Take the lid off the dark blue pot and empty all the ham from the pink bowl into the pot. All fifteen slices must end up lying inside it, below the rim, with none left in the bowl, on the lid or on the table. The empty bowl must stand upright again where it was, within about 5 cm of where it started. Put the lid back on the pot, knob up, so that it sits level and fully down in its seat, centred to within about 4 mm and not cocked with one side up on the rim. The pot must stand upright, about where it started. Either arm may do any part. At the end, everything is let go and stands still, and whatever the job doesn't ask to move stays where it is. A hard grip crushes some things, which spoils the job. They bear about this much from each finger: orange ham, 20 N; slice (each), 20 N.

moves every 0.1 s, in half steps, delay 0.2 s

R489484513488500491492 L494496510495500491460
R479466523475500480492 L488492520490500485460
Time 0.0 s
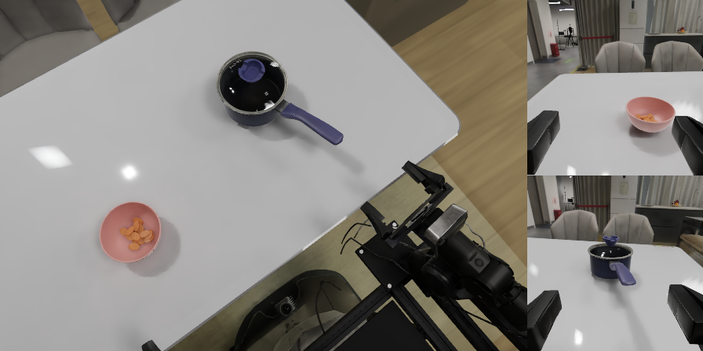C574 R556647295432507573572492569093 L442647220445505583583508555093

R464446538470502475495 L482484533489500481460
R454432549473502476500 L478466539495500482479
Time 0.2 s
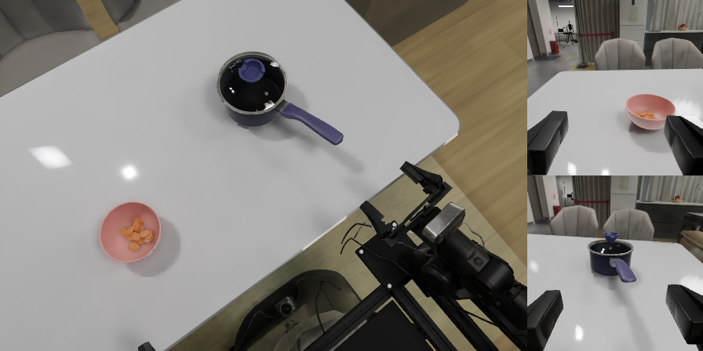C574 R555648297433516572572493569086 L441651221445513583584508554060

R457442547479500482500 L481460536501500486491
R454450549481500483500 L480464538501500486500
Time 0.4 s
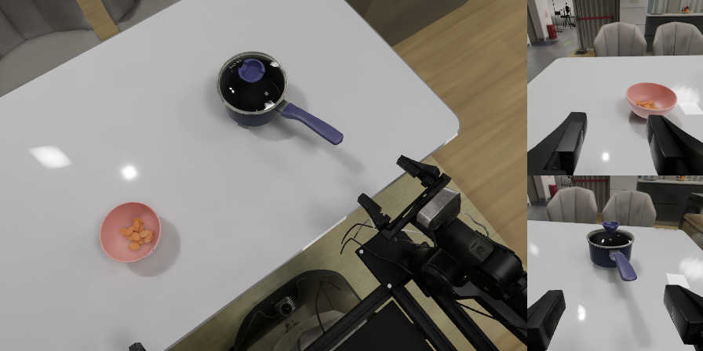C574 R551643300434528570572494569086 L439651223446520582584507554040

R449456553482500485500 L478470542501498486500
R443454562482500485500 L476472548502498483500
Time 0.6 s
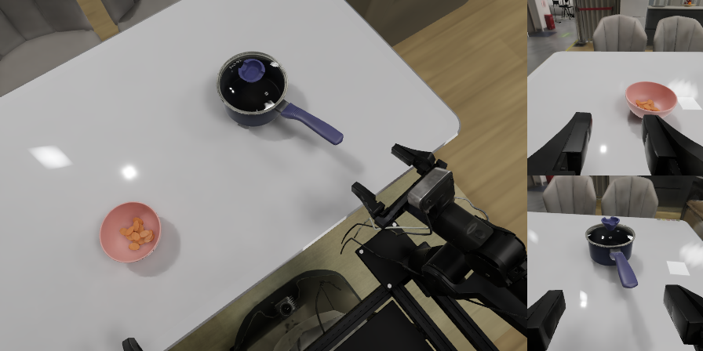C574 R548641304436536568572495569086 L438650226447525581584505554039

R459462546490500490500 L482470537506500490500
R457466547491500491500 L481472540506500490500
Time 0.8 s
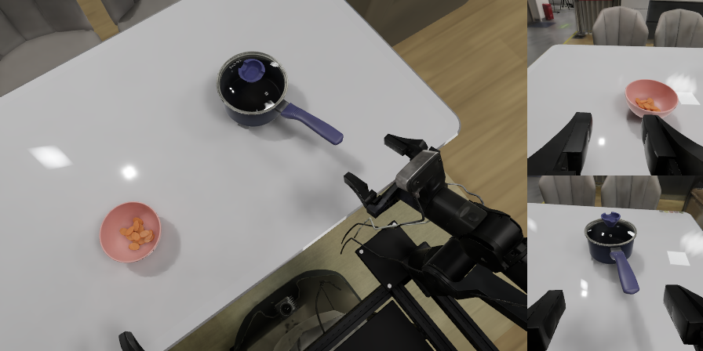C574 R543639308438543566571496570086 L436650228448530580584502554039

R454468553490500490500 L477476545503500489500
R444464563490502490500 L475478553502500487500
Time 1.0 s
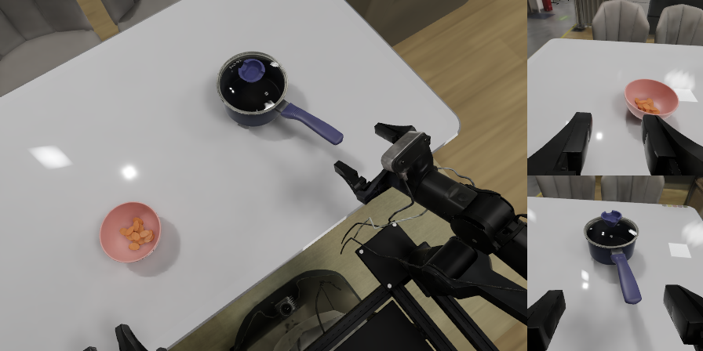C574 R540637311440548564571496570086 L435650231448532579584500555039

R459466546494502494500 L480476543505500493500
R457472547494502494500 L480478543506500494500
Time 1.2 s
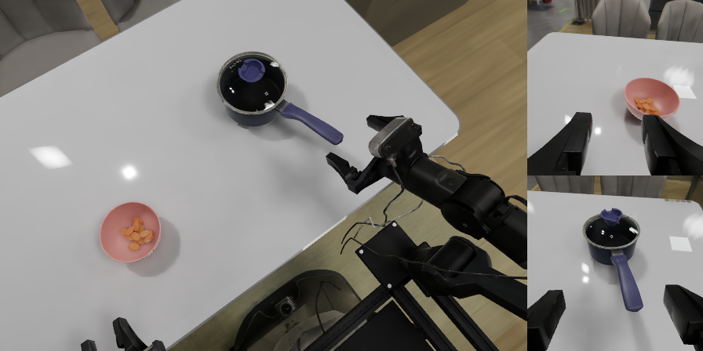C574 R535637317442554561571496570086 L433651234449537578583497556039

R453472551496500493500 L478482547505500493500
R445472562495500491500 L475484553504500491500
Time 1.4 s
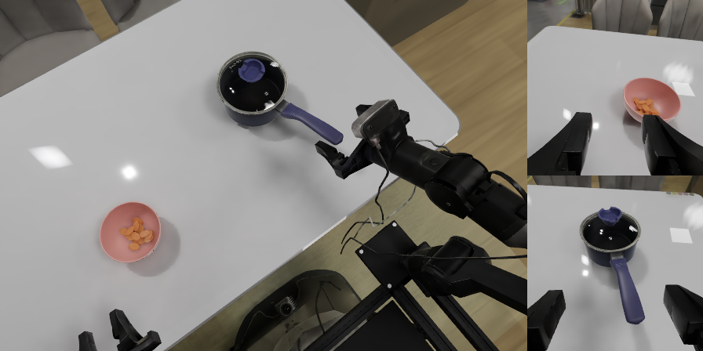C574 R532637320444557560572498569086 L432651236450539577583496556039

R461470545 L481478545506500494500
R461472545498500497500 L481482545507502496500
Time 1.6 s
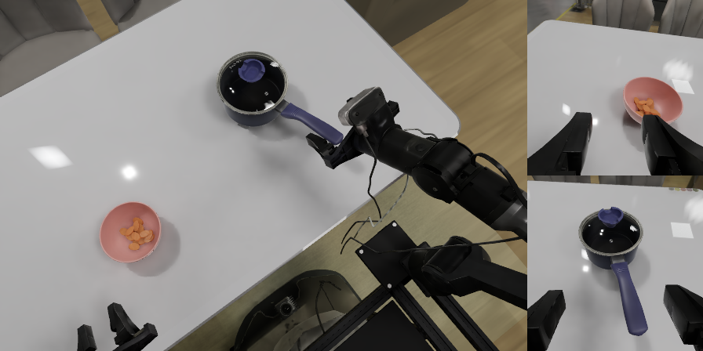C574 R527638325446561558572498569086 L430653239451543576582493557039

R456472549498500497500 L478488547506500494500
R446472560498500497500 L475488553506500494500
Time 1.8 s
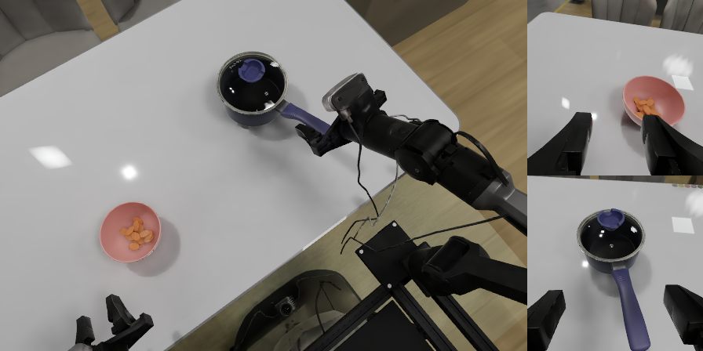C574 R524638329448564556572498569086 L429655242452546575582492557039

R462468542 L480482543508500498500
R463470541500500500500 L479484541508500498500
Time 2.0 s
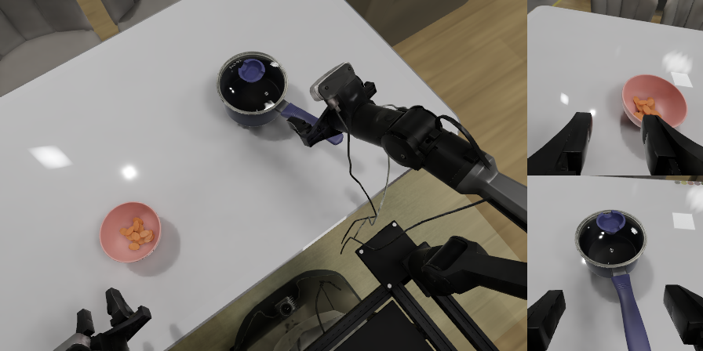C574 R519640334449567554572498569086 L427657245454548574582491557039

R459470546500500500500 L479486544507500496500
R449470556500500500500 L475490550507498496500
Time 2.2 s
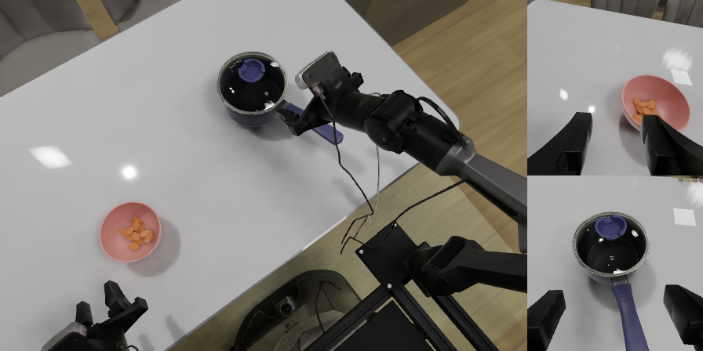C574 R516641338451569553572498569086 L426658247454550574581489557039

R464466538 L479484541508498498500
R466466537504498503500 L481486540510498497500
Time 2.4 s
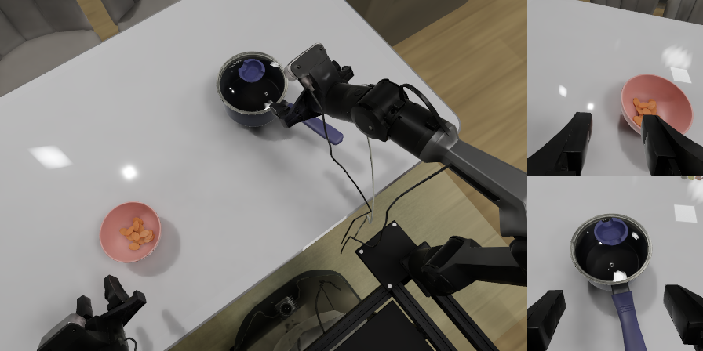C574 R511643343452571552572498569086 L424660250456552573581488558039

R462464542504498503500 L480488543510500497500
R455464550504500503500 L479490548510500497500
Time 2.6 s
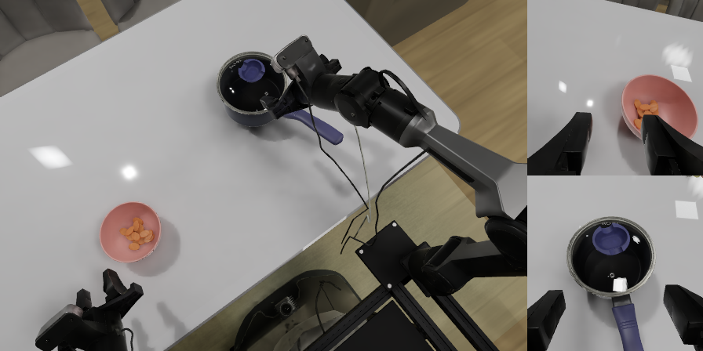C574 R508646346453573550572498569086 L423662252456554572580487558039

R468458536 L481484540509500500500
R475454530505500504500 L483480535510498501500
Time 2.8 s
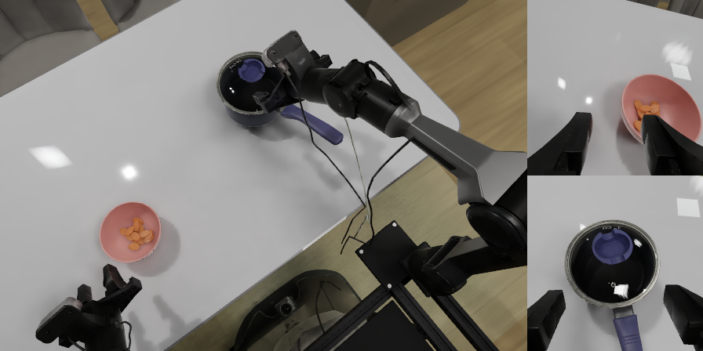C574 R503648351454574549572499569086 L422665255458556572580486558039

R479448523506500506500 L483478532510498501500
R480442522507498505500 L485476531512498500500
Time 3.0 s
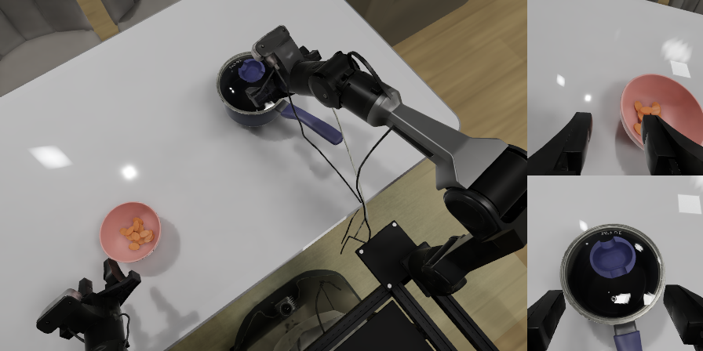C574 R501651354455575548572499569086 L421667257459557571580485559039

R485440518508498507500 L487474530513500502500
R489436513508498507500 L490470526511500503500
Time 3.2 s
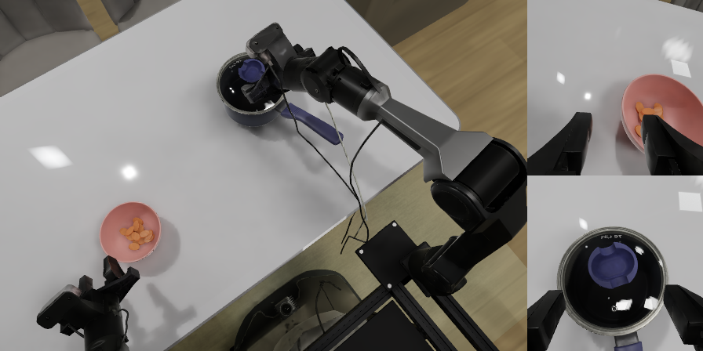C574 R498653357456576547572499569086 L420668258459558570579484559039

R491430509509500509500 L490468524511500503500
R495426507511500508500 L490466524511498503500
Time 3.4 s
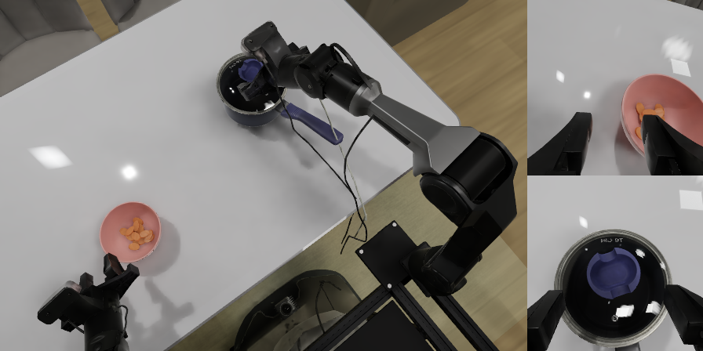C574 R496655358456577546572499569086 L419670259460559570579484559039

R497424506511500508500 L489466522511498503500
R497424506509500509500 L492466523512500505500
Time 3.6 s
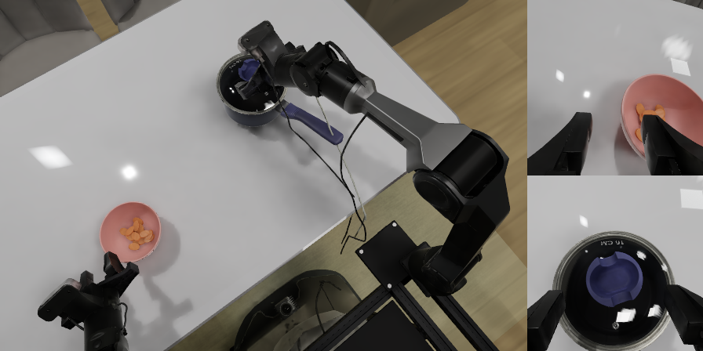C574 R495656360456577546572500569086 L419670260460559570579483559039

R495424507511498508500 L492464523512500505500
R499420503511498508500 L493462520512500505500
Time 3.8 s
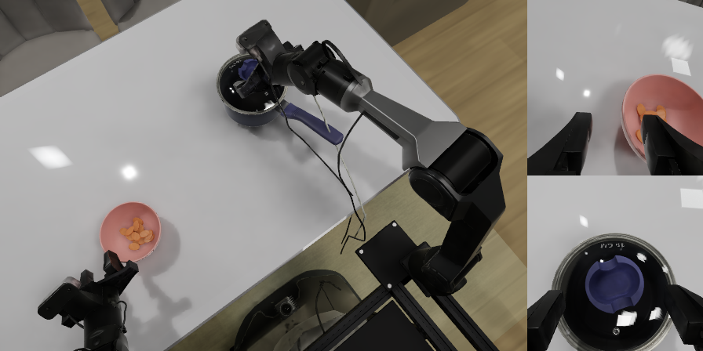C574 R494656361456577546572500569086 L418671260460559570578483560039

R503416498511498508500 L493458520512500505500
R506414494511498508500 L494456517512500505500
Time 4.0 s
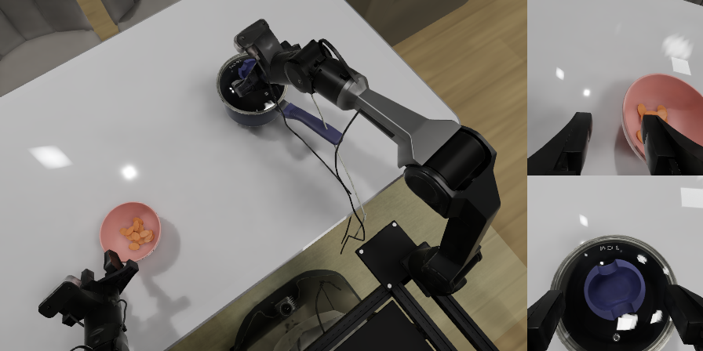C574 R494657362456577546572500569086 L418672261460560570578483560039

R506412494511498508500 L495456516512500505500
R506412494512498509500 L494458515512500505500
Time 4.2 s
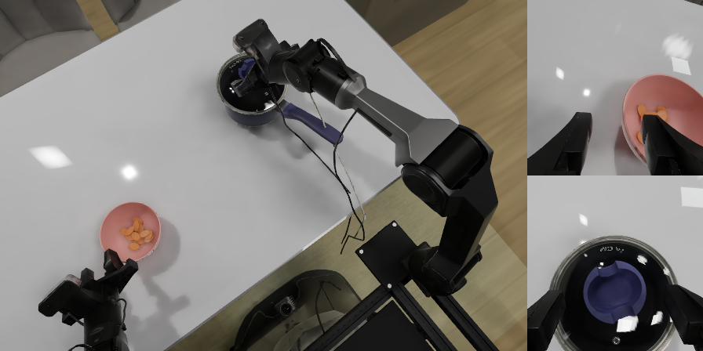C574 R493658362457578546572500569086 L418671261460560570578483560039

R506412494512500509500 L496460514512500505500
R506418494512500509500 L497464511510500506500
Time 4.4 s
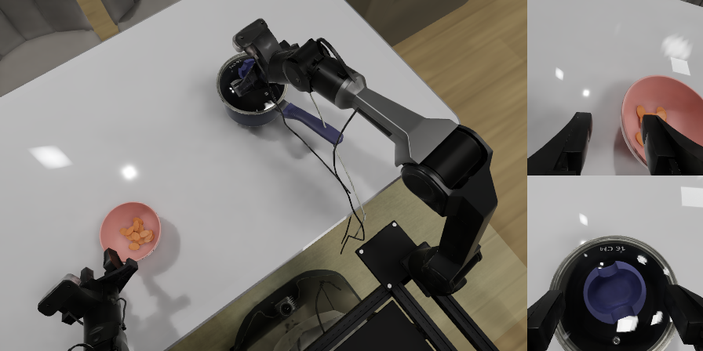C574 R493657362457578546572500569086 L418671262460559570578482559039

R506430494509500509500 L498470508507500505500
R504454495507500505500 L498480505506500503500
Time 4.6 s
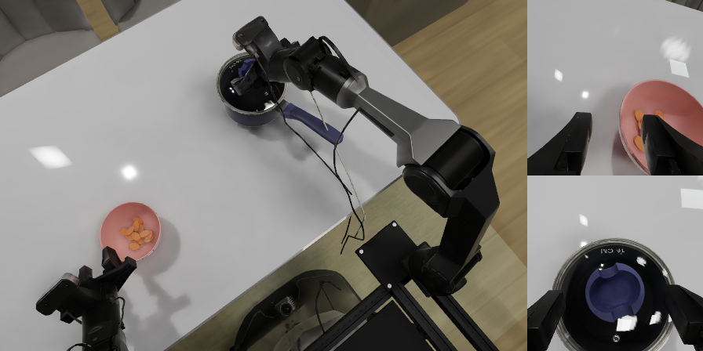C574 R494653361455576547572499569086 L418669262460557571579482559039

R503480498 L499490503
hold
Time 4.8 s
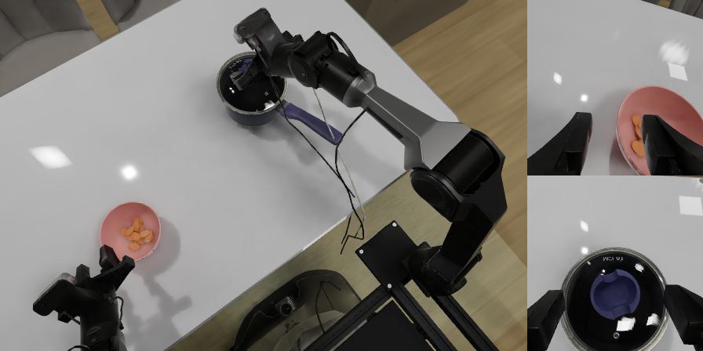C574 R494647361454574549572499569086 L417667263459556572579481559039

hold
hold
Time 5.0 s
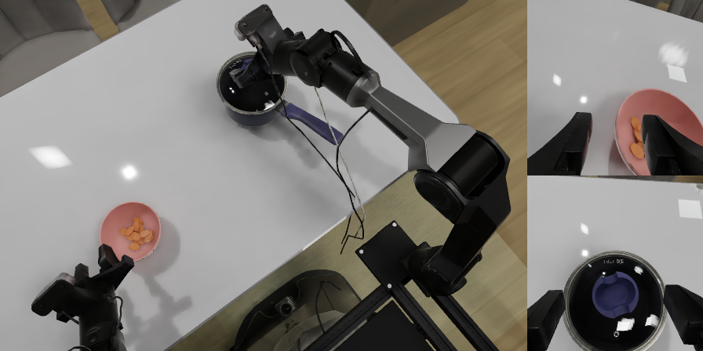C574 R494646361453574549572499569086 L417667263459555573579481559039

hold
hold
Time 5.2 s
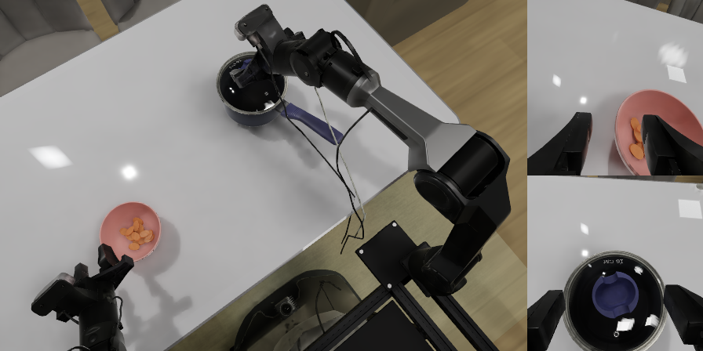C574 R494646361453574549572499569086 L417666263459555573579481559039

hold
R495526507 L496524514497500499500
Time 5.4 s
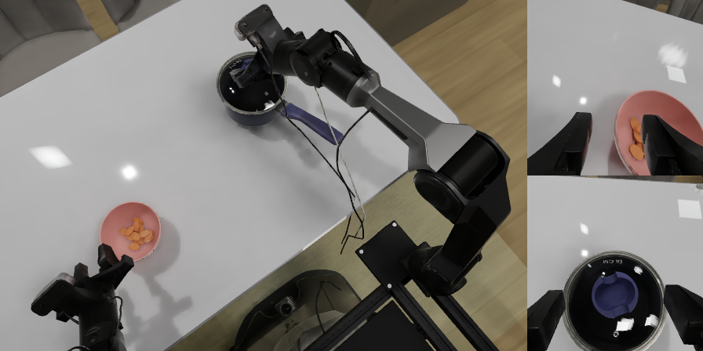C574 R494646361454574549572499569086 L417666263459555573579481559039

R489548513 L492548527496502497500
R483564519 L492568534495502498500
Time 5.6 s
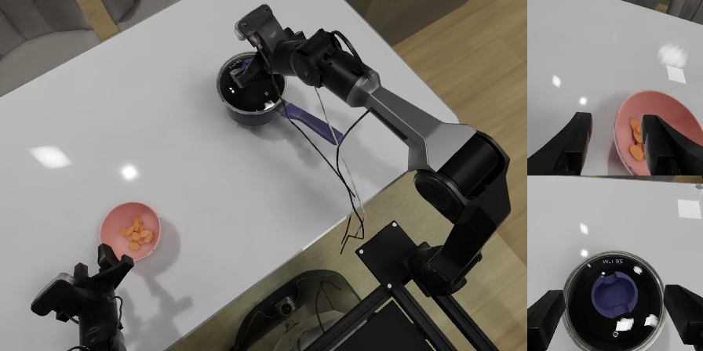C574 R494647361454574549572499569086 L417666263459554573579481559039

R480578522 L491576537495504498500
R483566519 L495560528
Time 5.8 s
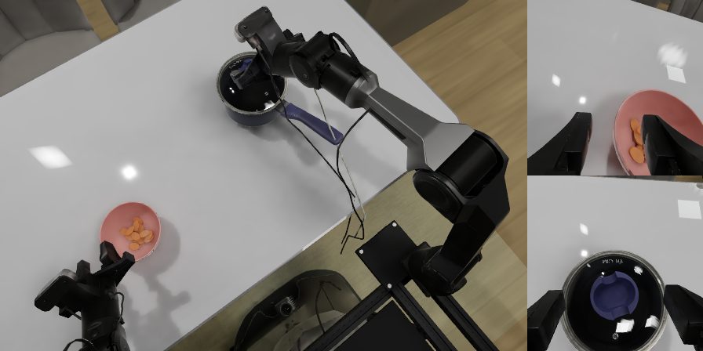C574 R493650362454573550572499569086 L417672266460556573579481559039

R487550514 L496544521
R491530509501500502487 L498526513500502500486
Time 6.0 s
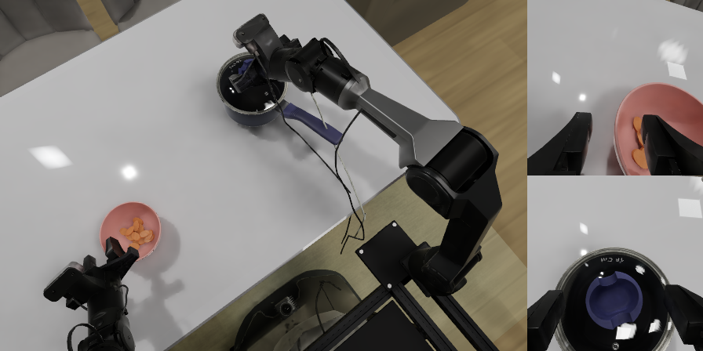C574 R492657363454574549572499569086 L416678268461557572579481558039

R492520507501500502487 L498516508500500500486
R494514506501500502482 L498508505500500500479
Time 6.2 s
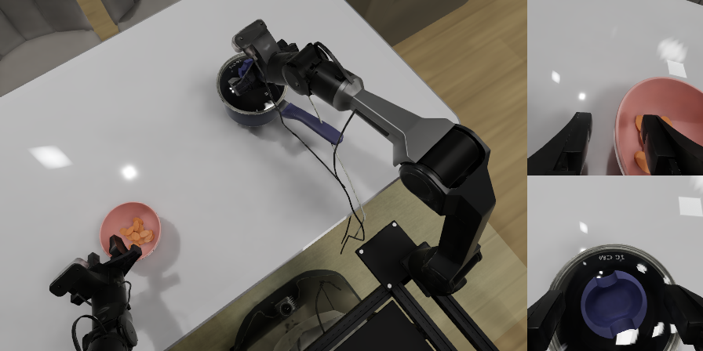C574 R492659364454574549572499569079 L416680269461557572579481558032

R496512505500500500488 L500504504500500500485
R495510503500500500494 L499502503498502501492
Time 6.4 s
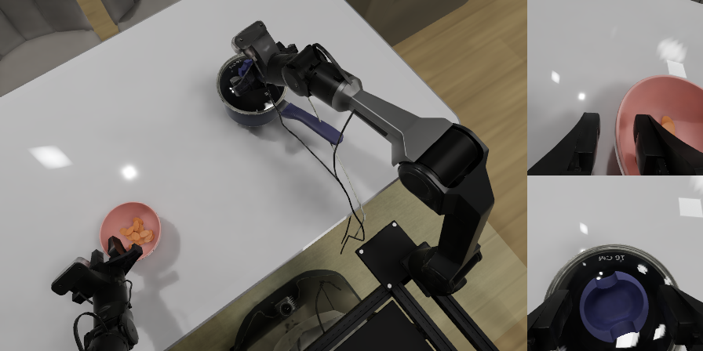C574 R491660364454574549572499569068 L416681270461557572579481558019

R497508502 L499504503
R497508502 L499504503
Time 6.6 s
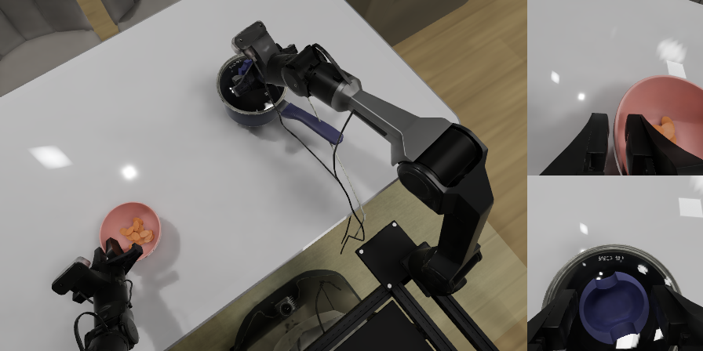C574 R491660364454574549572499569062 L416681270461557573579481558011

R497508502 L498504501
R497506502
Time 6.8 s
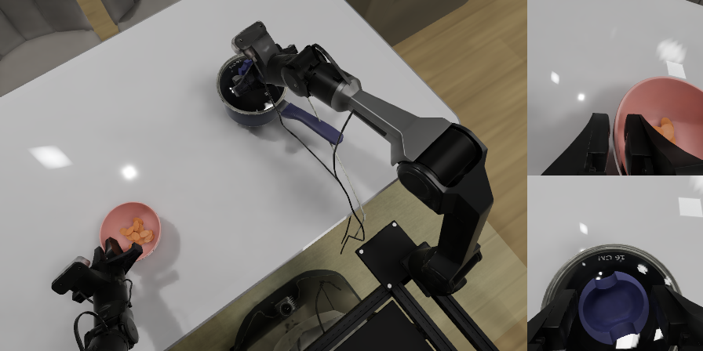C574 R491660364454574549572499569062 L416681270461557573579481558011

R497504502500500500460 L502504499497500499490
R498500501500500500460 L501504497499500498490
